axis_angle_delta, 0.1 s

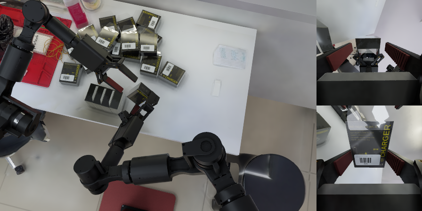R 485 5 157, 88 -15 -45, 30 -56 77, 73. L 504 71 200, -30 -83 -47, 30 -56 78, 84. Camera 208 -105 1130, 26 6 -96, 23 -97 0

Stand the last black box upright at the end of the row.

right position: 0.0 -0.3 -0.1; rotation: 0.01 0.10 -1.00 0.4; gripper: 6.8
left position: -0.3 -1.0 -0.6; rotation: 0.79 -0.42 -0.45 0.4; gripper: 8.6
